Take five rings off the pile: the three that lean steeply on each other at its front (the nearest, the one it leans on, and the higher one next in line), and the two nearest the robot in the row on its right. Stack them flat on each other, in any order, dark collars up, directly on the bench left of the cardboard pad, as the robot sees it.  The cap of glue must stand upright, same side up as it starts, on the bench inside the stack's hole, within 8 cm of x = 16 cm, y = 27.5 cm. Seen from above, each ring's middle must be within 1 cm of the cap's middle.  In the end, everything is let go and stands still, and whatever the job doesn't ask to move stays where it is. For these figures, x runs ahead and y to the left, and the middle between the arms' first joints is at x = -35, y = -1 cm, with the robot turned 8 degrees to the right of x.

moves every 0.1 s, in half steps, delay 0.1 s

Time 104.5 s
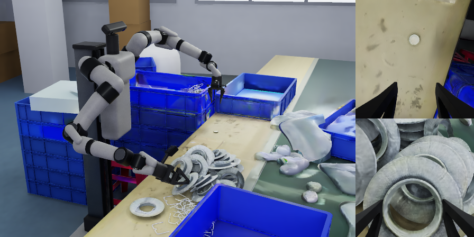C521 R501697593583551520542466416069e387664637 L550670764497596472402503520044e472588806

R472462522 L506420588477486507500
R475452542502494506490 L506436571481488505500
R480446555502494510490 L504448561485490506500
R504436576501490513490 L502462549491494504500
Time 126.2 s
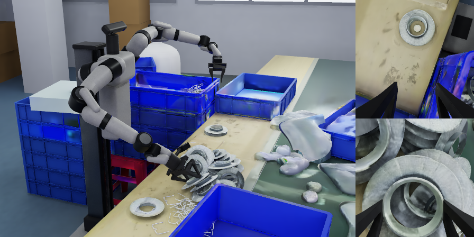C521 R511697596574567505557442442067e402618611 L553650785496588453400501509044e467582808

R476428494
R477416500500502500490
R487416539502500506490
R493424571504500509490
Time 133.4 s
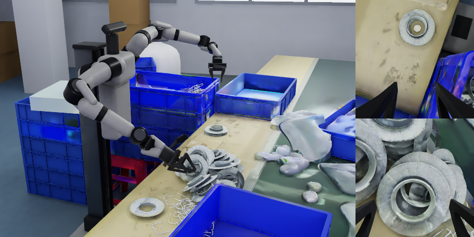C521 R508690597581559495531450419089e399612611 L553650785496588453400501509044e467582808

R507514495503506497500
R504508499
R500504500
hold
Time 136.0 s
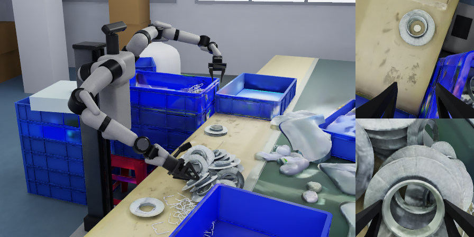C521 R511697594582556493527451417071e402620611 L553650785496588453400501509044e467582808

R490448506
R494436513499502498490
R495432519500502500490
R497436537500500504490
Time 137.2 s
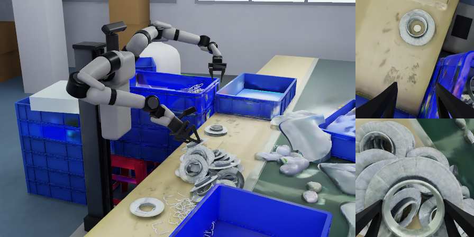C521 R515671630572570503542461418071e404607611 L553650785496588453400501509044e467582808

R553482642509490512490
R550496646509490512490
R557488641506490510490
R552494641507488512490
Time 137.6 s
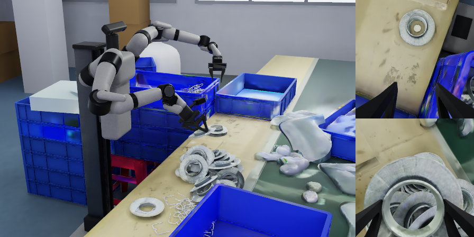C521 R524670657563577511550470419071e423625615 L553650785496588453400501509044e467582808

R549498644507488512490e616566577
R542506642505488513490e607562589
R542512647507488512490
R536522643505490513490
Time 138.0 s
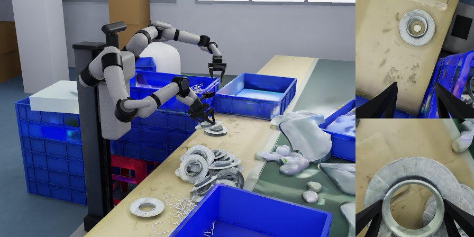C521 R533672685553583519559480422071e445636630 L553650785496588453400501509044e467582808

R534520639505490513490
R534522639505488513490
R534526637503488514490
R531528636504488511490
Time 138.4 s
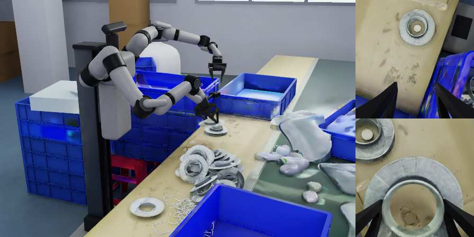C521 R540681711541588525566491425071e460639650 L553650785496588453400501509044e467582808

R533526635506488510490
R529528620505490509490
R530526604502490506490
R523530588501492504490
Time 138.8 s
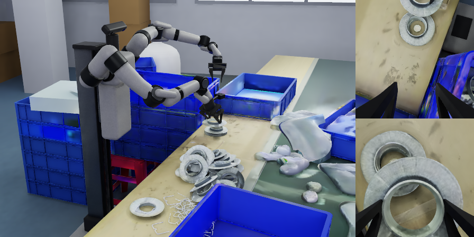C521 R546689735531590531570500429071e470633671 L553650785496588453400501509044e467582808

R520528574
R515528556
R508530544
R504528526
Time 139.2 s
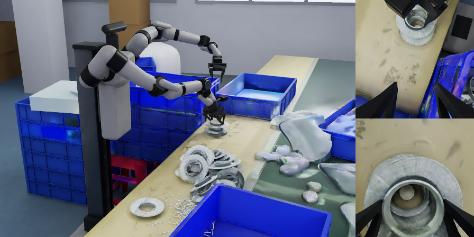C521 R551696747530590531572500430071e473627686 L553650785496588453400501509044e467582808

R499520515
R500508511
R500500506
R501496504
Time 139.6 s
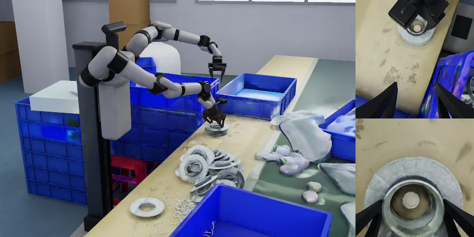C521 R551700749530590531572500431071e473626690 L553650785496588453400501509044e467582808

R501496504
hold
R501496502
hold
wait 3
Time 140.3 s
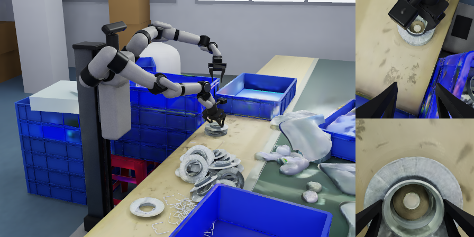C521 R551700749530590531572500431071e473626691 L553650785496588453400501509044e467582808

R502500499500500500520
R502500499500500500520
R500500500500500500514
R500498500
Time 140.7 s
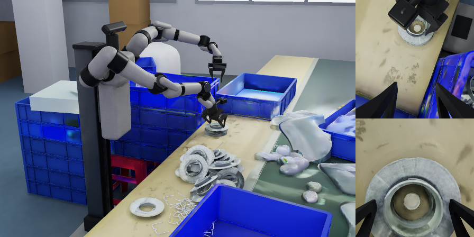C521 R551700750530590532572500431088e473626690 L553650785496588453400501509044e467582808

R498484494
R496470489
R491458467
R485458446497504499500
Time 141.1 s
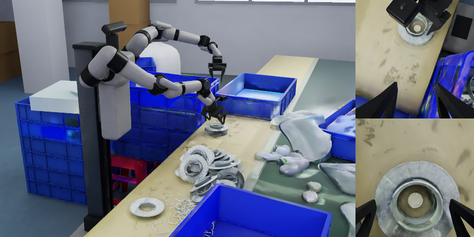C521 R550694750529589534573502432089e473627686 L553650785496588453400501509044e467582808

R476462417502508499500
R469466398504512500500
R464470374511520502500
R452480366516522502500
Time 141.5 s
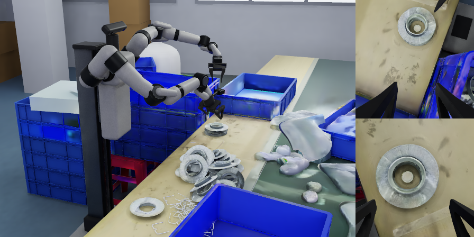C521 R545682737533587537570505428089e469635668 L553650785496588453400501509044e467582808

R449488357516524502500e416590406
R445492358517524504500e410582421
R444494365519522505500
R442496366519520504500
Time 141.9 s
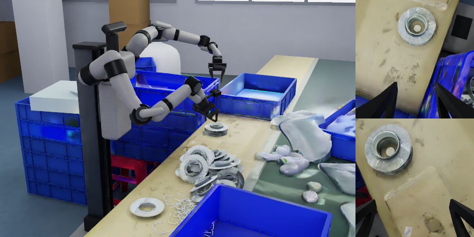C521 R536675710539580545558516420089e453650650 L553650785496588453400501509044e467582808

R445498363518522502500
R444502365519522504500
R441504369519520505500
R443504370519518505500
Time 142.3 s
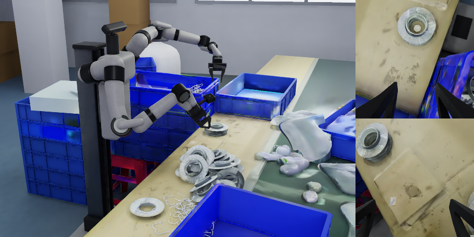C521 R526672682548573549544528415089e434656636 L553650785496588453400501509044e467582808

R446506373521518505500e396470426
R450506371520520503500e393456430
R454510364519520504500
R455512367520520503500
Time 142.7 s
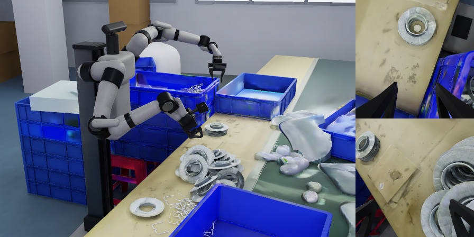C521 R517670654555565552532541415089e415652623 L553650785496588453400501509044e467582808

R460520368523520504500
R465528366523520504500e445464479
R473538369521520505500e463466482
R478544371519520504500
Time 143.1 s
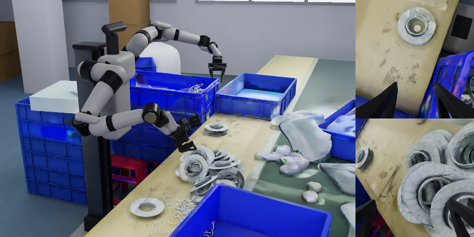C521 R510672627562556554521555419089e402646618 L553650785496588453400501509044e467582808

R487562406513514501500
R493576436507510502500
R498570490505504502500
R507550512
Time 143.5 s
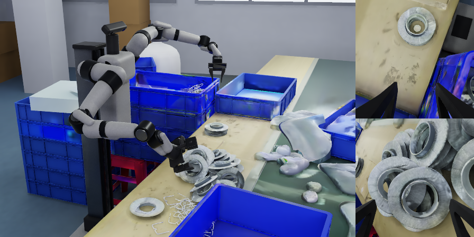C521 R508684610567552553512562423089e400644617 L553650785496588453400501509044e467582808

R511532524
R508528521
R508518510
R506518510
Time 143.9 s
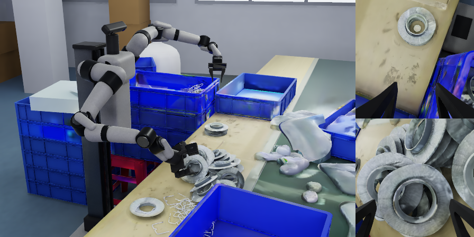C521 R510689613567551553513563423089e401647619 L553650785496588453400501509044e467582808

R502512506
R502508499
R501506497
R500506500
R500506500
R500506500
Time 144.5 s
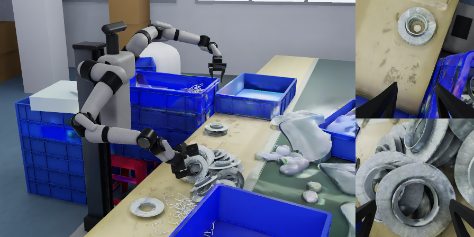C521 R510691615567551553513563423089e401647619 L553650785496588453400501509044e467582808

R500504500
hold
hold
hold
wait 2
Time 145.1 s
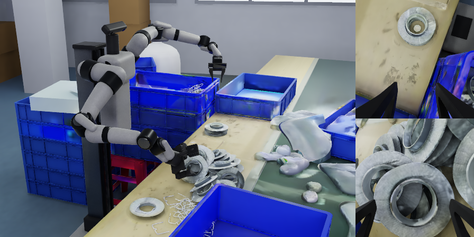C521 R510691614567552553512563423089e401648620 L553650785496588453400501509044e467582808

hold
R503510507
R508520514501500497500
R509524518
R506524515
R505516509
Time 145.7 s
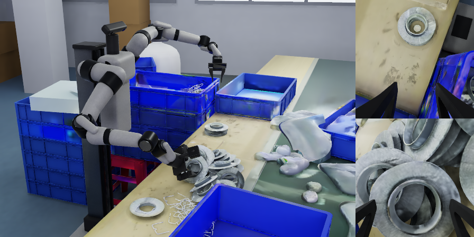C521 R512695618568551554514563423089e402650621 L553650785496588453400501509044e467582808

R504514505
R503510501
R501506497
R500502496502502499468
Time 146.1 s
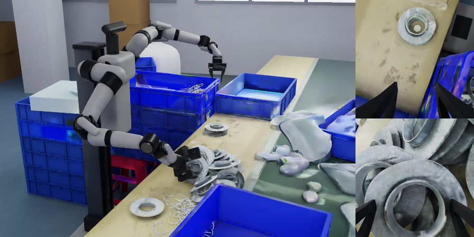C521 R512697620568550554514563423089e402651622 L553650785496588453400501509044e467582808

R498502494502502499468
R498502494500502500482
R499502496500502500488
R497496493500500500488
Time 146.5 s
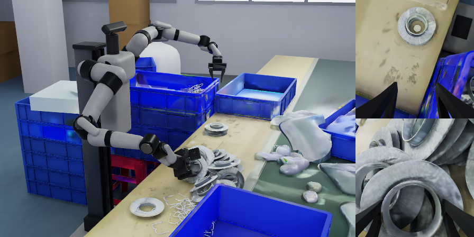C521 R512697620568550554514563424069e402651622 L553650785496588453400501509044e467582808

R496490489500500500488
R492480486
R489470483
R489460494
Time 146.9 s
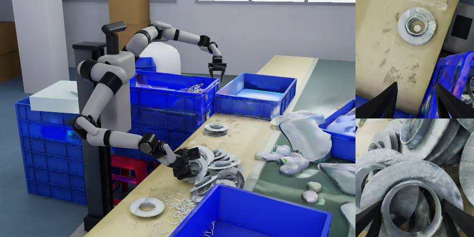C521 R512696617569550552513562423069e401651621 L553650785496588453400501509044e467582808

R490452506
R493446516498498501490
R495446526496496501490
R503442542494492500490
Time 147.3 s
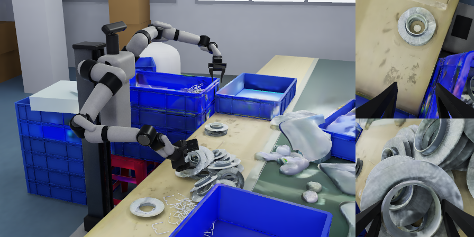C521 R511686619568550553514562423069e400649620 L553650785496588453400501509044e467582808

R510442548490488502490
R519442561487486501490
R534434571484484498490
R537444591484482498490
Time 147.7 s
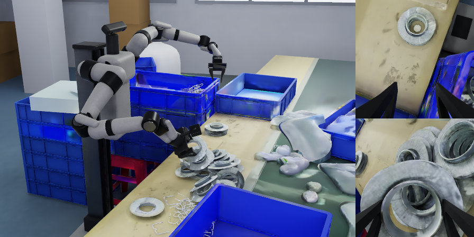C521 R513677629563556553518556419069e403648620 L553650785496588453400501509044e467582808

R541450594482482498490
R544454607482480498490
R548458614481478496490
R548470623479478495490
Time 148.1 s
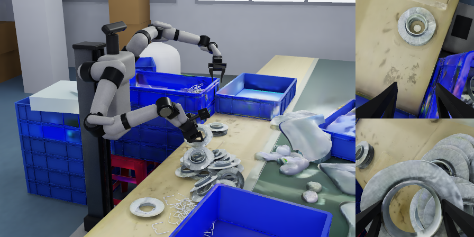C521 R520671650556564553528546416069e416648621 L553650785496588453400501509044e467582808

R548478623477478496490
R545486628478478498490e595480530
R548492625478478498490e595472536
R549494621477480496490
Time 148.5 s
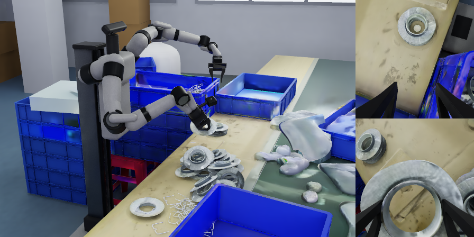C521 R528670677547572551542533415069e434648628 L553650785496588453400501509044e467582808

R548498623477480496490
R540506630478478498490
R541510628478478498490
R540514626478478498490
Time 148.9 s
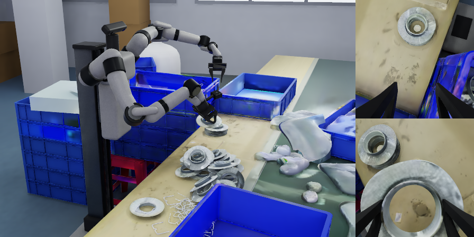C521 R537674702540580545554519418069e452644641 L553650785496588453400501509044e467582808

R539518629478476498490
R535520628480476499490
R533520624482478498490
R530524611487482499490
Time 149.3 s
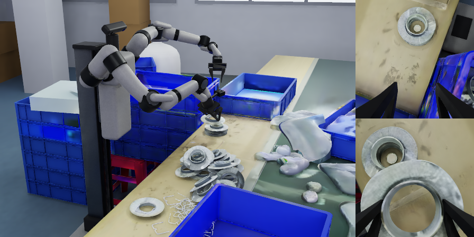C521 R544681726534587536566506425069e467635660 L553650785496588453400501509044e467582808

R524528600489484498490
R518530581493490498490
R514532570498494501490
R509534552
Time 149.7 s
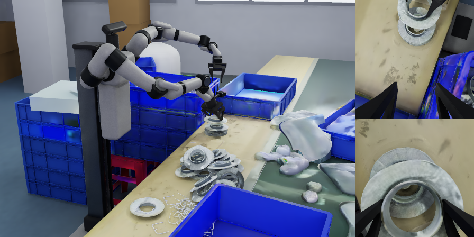C521 R549689743532589532571499430069e473627678 L553650785496588453400501509044e467582808

R502536538
R498530522
R496524512
R497512508
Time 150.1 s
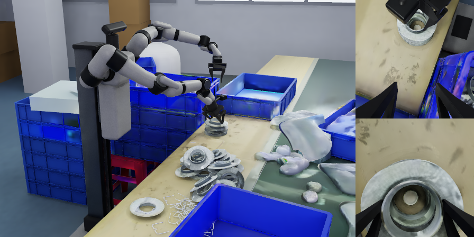C521 R551695749532589532572499430069e473625687 L553650785496588453400501509044e467582808

R497504503
R497500503
hold
hold
R498502501500498500521
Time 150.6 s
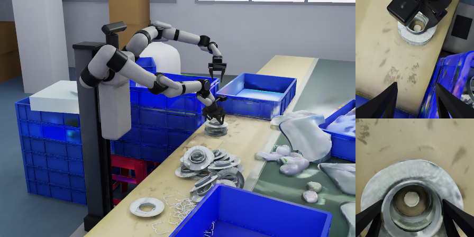C521 R551696749532589532572499430069e473625688 L553650785496588453400501509044e467582808

R498500501500498500521
R500498500500500500515
R501494502
R500480496
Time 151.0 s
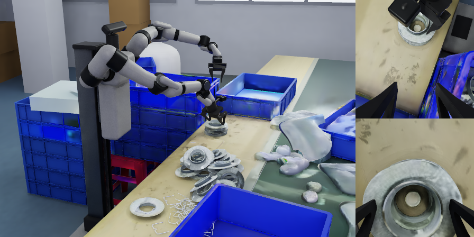C521 R550696750531589532572500431088e473625688 L553650785496588453400501509044e467582808

R499468492
R495460470
R493454449
R490456418502504499500
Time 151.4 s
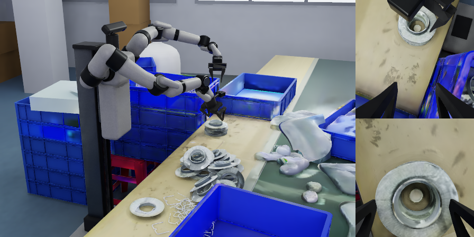C521 R549689749531589534574501432088e473626682 L553650785496588453400501509044e467582808

R487460400506504498500
R481470372506504498500
R476472359507504497500
R471474353509504496500e439514365
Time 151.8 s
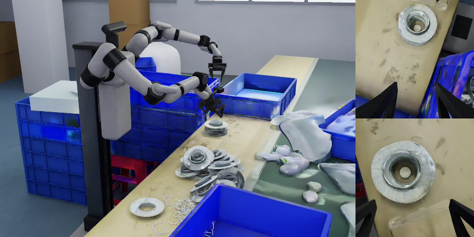C521 R544679732533585540574503433088e468629661 L553650785496588453400501509044e467582808

R468478351509504496500e427506372
R463484354510504498500
R463490354512504498500
R463488355514504497500
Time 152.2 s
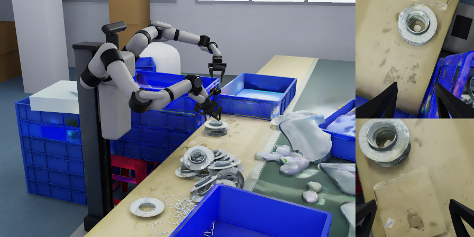C521 R538673705536581547574506433088e454628636 L553650785496588453400501509044e467582808

R461490356512504498500
R460494357513502499500
R460492357514502499500e395474440
R459494355512504498500e398478452
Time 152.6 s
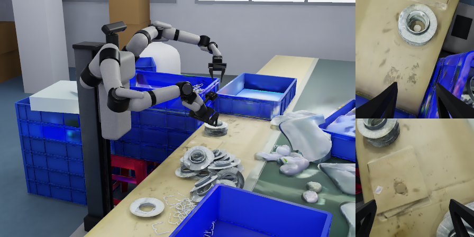C521 R531669678539574556574511434088e435621619 L553650785496588453400501509044e467582808

R454502359512504498500
R451506362513502499500
R454502359512502498500
R456508365512504498500
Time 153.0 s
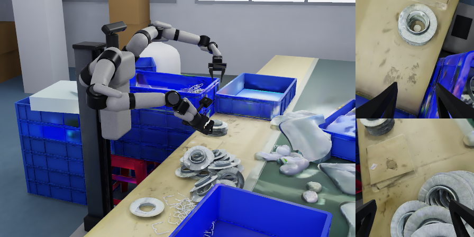C521 R523667651541566563575515436088e417616612 L553650785496588453400501509044e467582808

R454520370511504500500e450500492
R464546407509504501500e471528496
R475572441507502502500
R486576486506500504500
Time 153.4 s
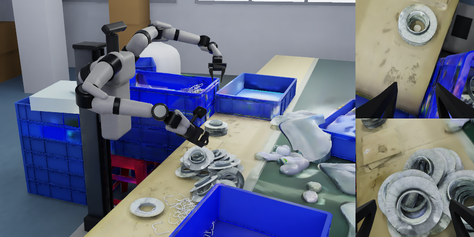C521 R516671628544561566574517435088e409616610 L553650785496588453400501509044e467582808

R501556508
R509530518
R510522513
R506522504
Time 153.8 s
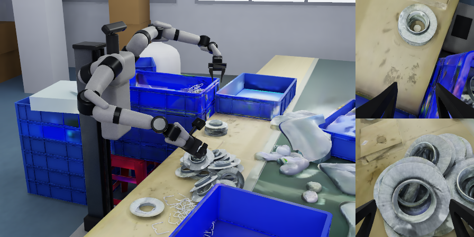C521 R515681629542560568575519437088e410622611 L553650785496588453400501509044e467582808

R503522503
R504514500
R504506499
R503504497
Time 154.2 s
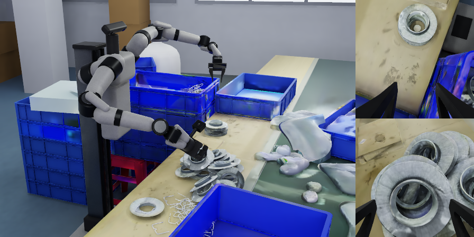C521 R516683630542560568575520437088e410624612 L553650785496588453400501509044e467582808

R502504495
R502504495
R502504495
R501504497
hold
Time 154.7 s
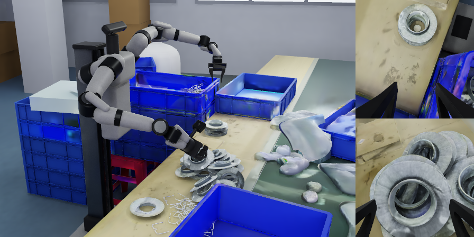C521 R516683630543560568574519436088e410624612 L553650785496588453400501509044e467582808

hold
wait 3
R500512506501500497500
R500524511503500497500
R499530515506500498500
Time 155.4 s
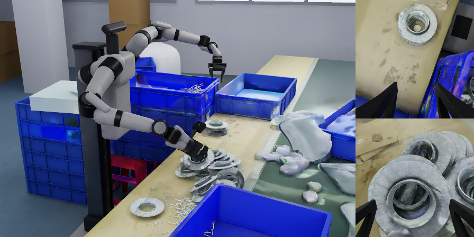C521 R516685630544559568574518436088e410625612 L553650785496588453400501509044e467582808

R501528514
R502520512
R504512509
R503506503
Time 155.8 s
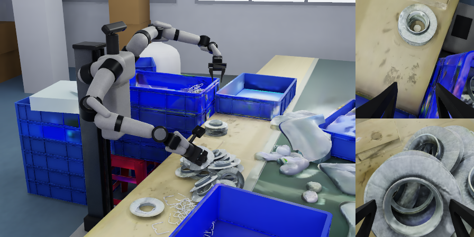C521 R517690633544558569574519436088e411629613 L553650785496588453400501509044e467582808

R503504501
R501502502500500500468
R501500502502500499468
R500500500502500499482
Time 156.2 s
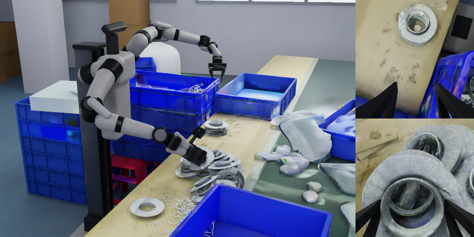C521 R517691633544558569574519436073e411630613 L553650785496588453400501509044e467582808

R500498500500500500488
R499492498500500500488
R498486494500500500488
R497476493
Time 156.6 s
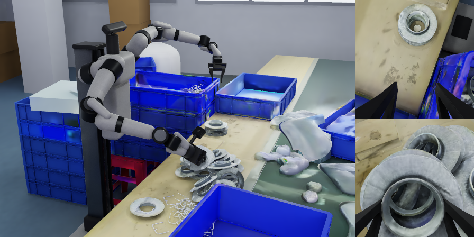C521 R517691633544557569575519436070e411629613 L553650785496588453400501509044e467582808

R498466494
R501454502
R507442508
R514438520497500499490
